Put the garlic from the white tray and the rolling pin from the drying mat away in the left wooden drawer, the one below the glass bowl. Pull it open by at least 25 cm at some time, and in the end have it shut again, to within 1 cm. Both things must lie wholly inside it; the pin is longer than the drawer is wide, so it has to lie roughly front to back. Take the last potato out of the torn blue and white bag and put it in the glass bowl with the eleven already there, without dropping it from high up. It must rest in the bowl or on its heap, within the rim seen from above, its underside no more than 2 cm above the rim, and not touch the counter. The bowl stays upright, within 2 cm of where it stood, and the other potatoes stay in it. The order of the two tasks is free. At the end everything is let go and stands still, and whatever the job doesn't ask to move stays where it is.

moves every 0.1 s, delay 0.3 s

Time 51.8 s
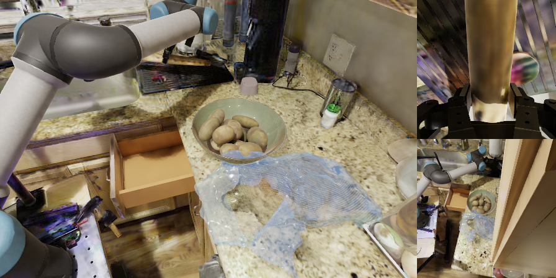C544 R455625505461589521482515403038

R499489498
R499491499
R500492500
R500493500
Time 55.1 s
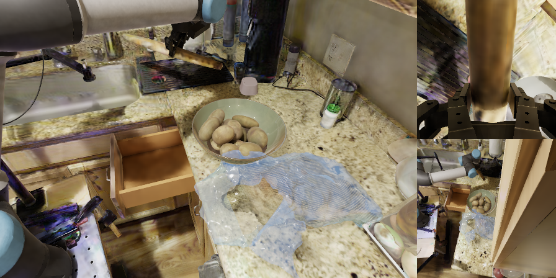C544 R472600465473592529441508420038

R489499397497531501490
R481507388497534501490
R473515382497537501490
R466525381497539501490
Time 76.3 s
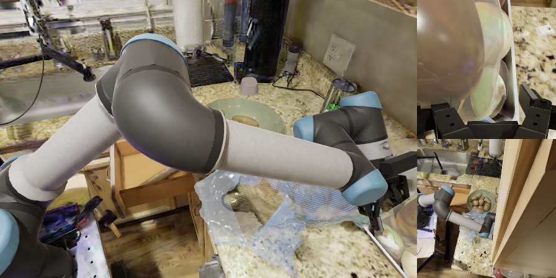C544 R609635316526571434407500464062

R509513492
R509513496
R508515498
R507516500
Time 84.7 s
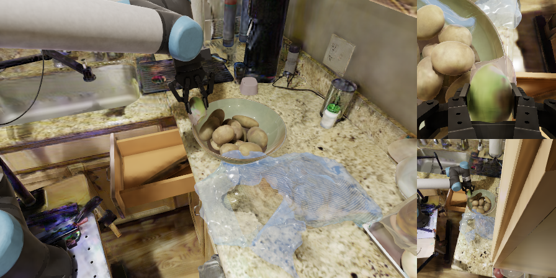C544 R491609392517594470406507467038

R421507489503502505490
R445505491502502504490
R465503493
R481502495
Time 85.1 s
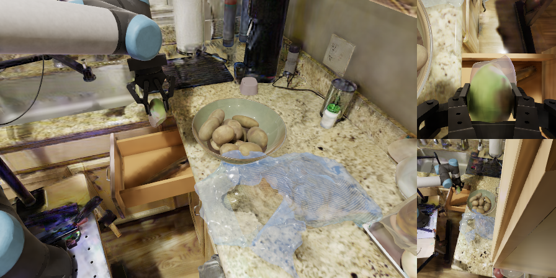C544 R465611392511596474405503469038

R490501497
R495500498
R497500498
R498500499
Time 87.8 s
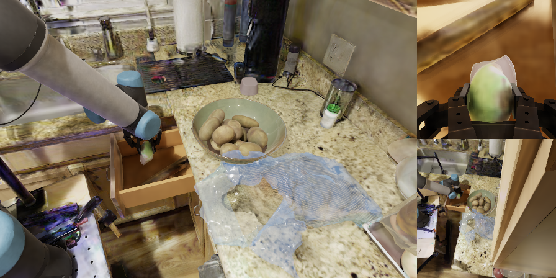C544 R444672407502599490402500482038

R500502500
hold
hold
hold
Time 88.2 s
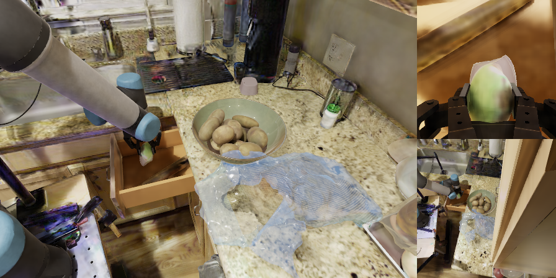C544 R444673407502599490402500483038

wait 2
R500505501
R500511502
R500517502
R499521503
R499523503
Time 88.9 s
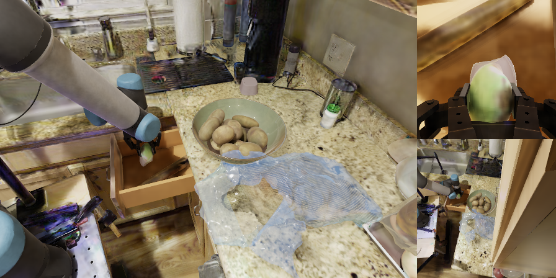C544 R444673407502599489402500483038

R499524504
R499524504
R500519503
R500517503
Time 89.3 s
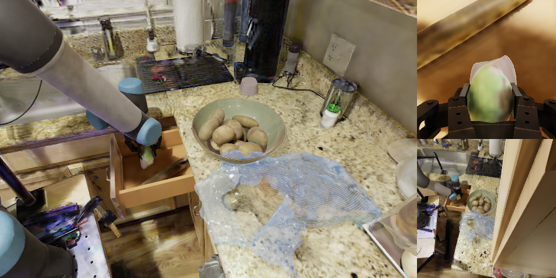C544 R443678407502599489402500483038

R500515502
R500511502500500500520
R500507502500500500520
R500504502500500500520
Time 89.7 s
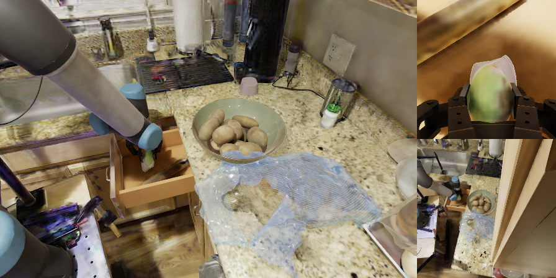C544 R443683408502599489402500483038

R501502501500500500520
R501501501500500500519
hold
hold
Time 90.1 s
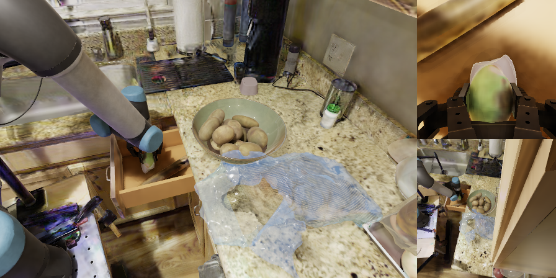C544 R443685408502599489402500483039

hold
hold
hold
hold
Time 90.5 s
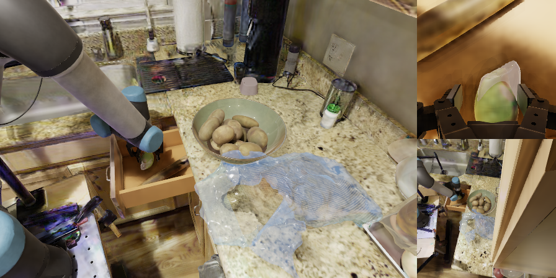C544 R443686408502599489402500483058

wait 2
R499494499
R499488499
R499482499501501500500
R498478498
R498475498
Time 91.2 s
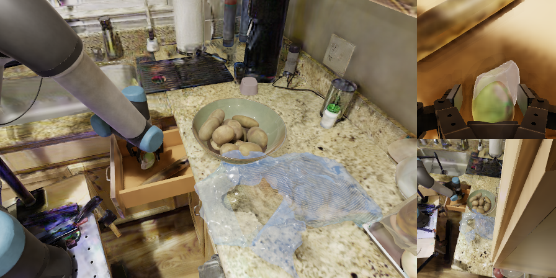C544 R443686408502599489402500483058

R498474498501502500500
R498474497
R498478498
R496480495501505500500
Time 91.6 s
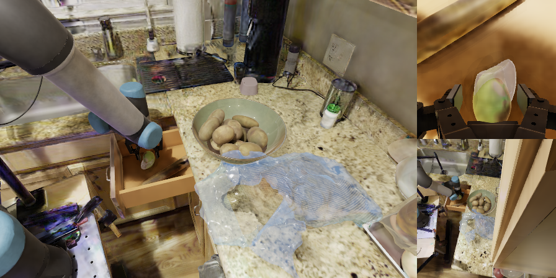C544 R443681408502599490401500483058

R494481493501508500500
R491480491502511500500
R490480489502512500500
R490481490502512500500
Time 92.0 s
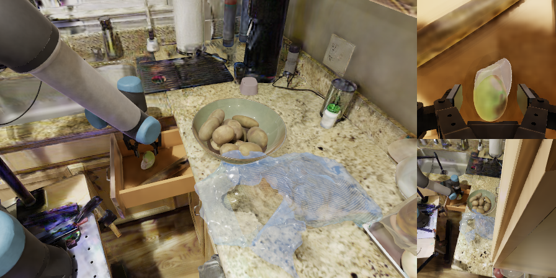C544 R443676408502600491401500485058

R489482489503513500500
R488483488503514500500
R487484486503516500500
R488485487503515500500
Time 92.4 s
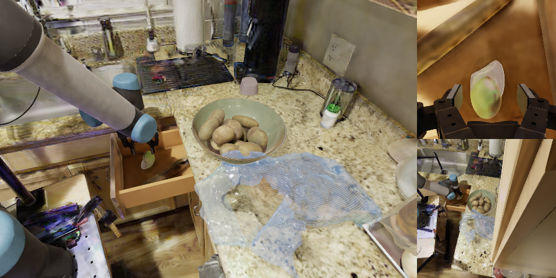C544 R441671406501600492400500494058

R488486487503516500500
R487486486503516500500
R486486486503517499500
R488488487503515499500
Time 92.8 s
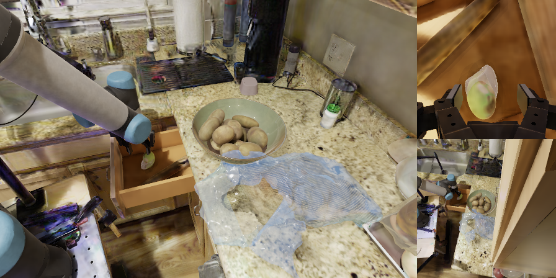C544 R438668403500600494400500506058

R488488486503516499460
R487489486503517499460
R486489484503518500460
R489491487502515500490
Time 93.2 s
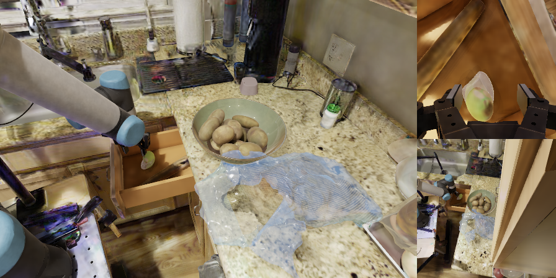C544 R435665400500600496402500518058

R488492486502516500460
R488493485501517500469
R487493484501518500482
R486494483501519500482
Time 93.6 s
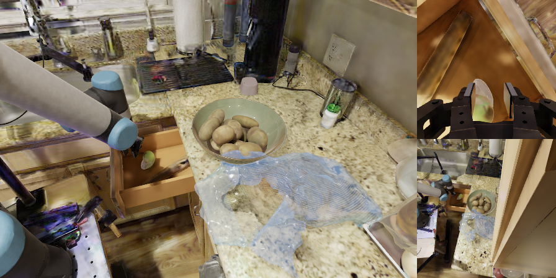C544 R432663397500600499405500531031

R486495483501519500490
R487495484500518500500
R488496485500516500500
R489496486500515500500
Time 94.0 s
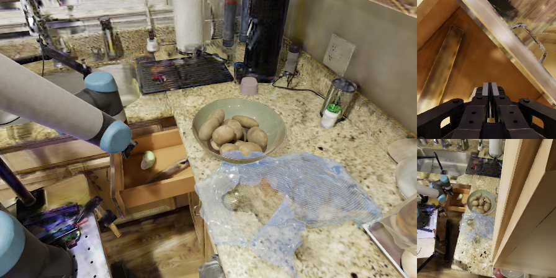C544 R430661393500600500410500544002

R490497487500513500500
R490497488500512500499
R491498489500511500499
R491498490500510500499
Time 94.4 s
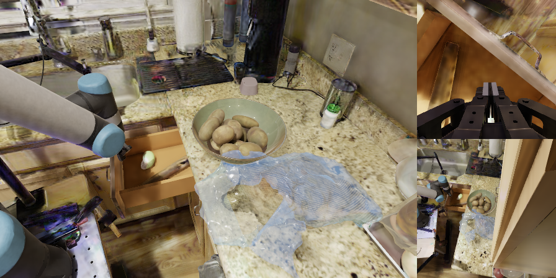C544 R427660390500600500418500558001

R492498491500509500499
R493498492500508500499
R494498493500507500499
R494499493500506500499
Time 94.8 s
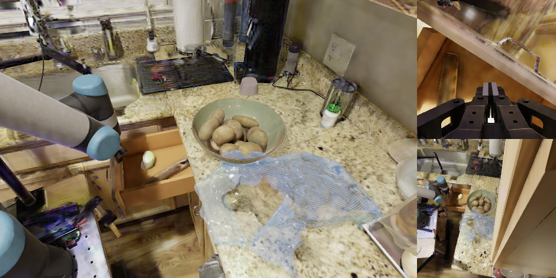C544 R425660387500600500424500565001

R494499493500506500499
R494499494500505500499
R495499494500505500499
R495499495500505500499
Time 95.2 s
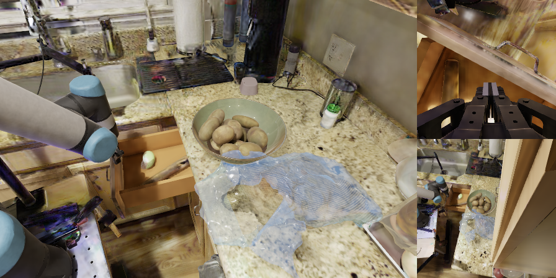C544 R424659386500600500429500570001

R496499495500504500499
R496499496500504500499
R496499496500504500499
R496499496500504500499
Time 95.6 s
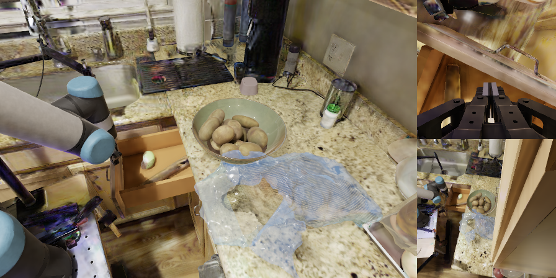C544 R423659384500600500432500573001

R496499495500504500499
R496499495500504500499
R496499495500504500499
R496499495500504500499
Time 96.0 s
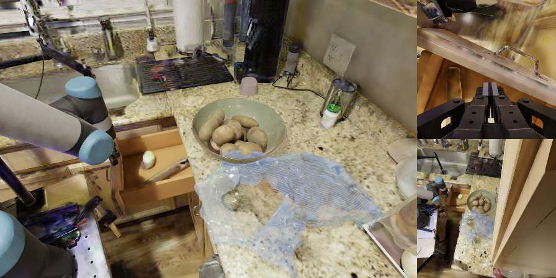C544 R422659384500600500434500575001

R496499495500504500499
R496499496
R497499497
R497499498
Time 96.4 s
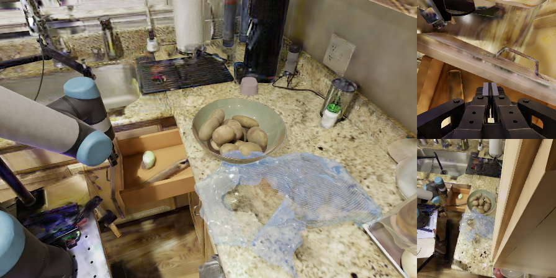C544 R422659383500600500437500577001

R498500498
R498500498
R498500498
hold
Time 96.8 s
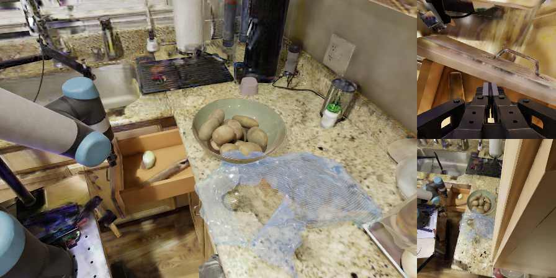C544 R421659382500600500438500579001

hold
hold
hold
hold
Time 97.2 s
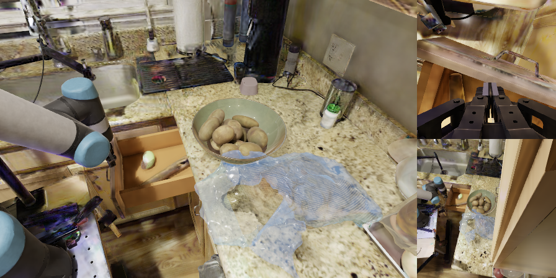C544 R421659382500600500438500579001

hold
R495502499500505500499
R490504498500511500499
R486505496500515500499
R483507495500519500499
R481508495500521500499
R480509495500522500499
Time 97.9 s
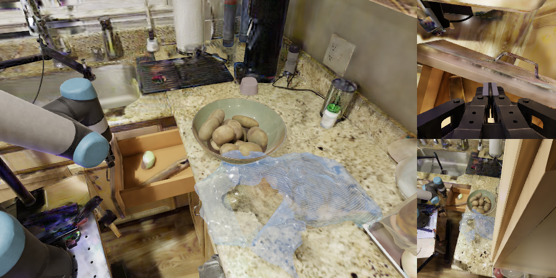C544 R420659382500600500441500581001

R483513495500519500499
R485516496500516500499
R488520496500514500499
R490522497500512500499
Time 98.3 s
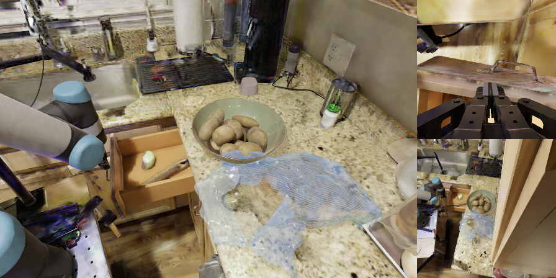C544 R415661380500600500455500589001

R493519498500509500499
R500517501500506500499
R506515504500504499499
R512514506
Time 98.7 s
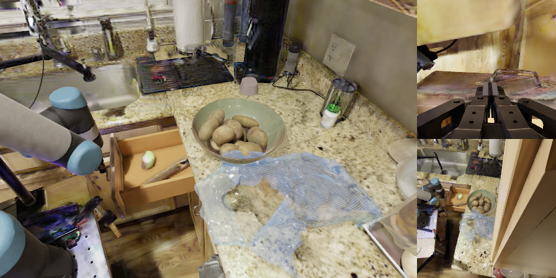C544 R412665379500600500467500594001

R516514508
R518514509
R520511510500500498499
R522508511500500497499
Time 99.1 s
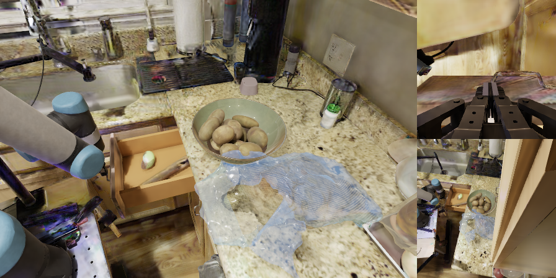C544 R412668380500600500470500596001

R523505512501500496499
R524504513501500496499
R525503514501500496499
R525502514501500495499
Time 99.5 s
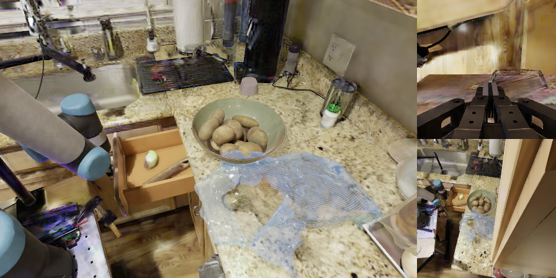C544 R417671382501600500471500596001

R522501512501500496499
R522501513502500494499
R523501513502500493499
R524502514503500492499
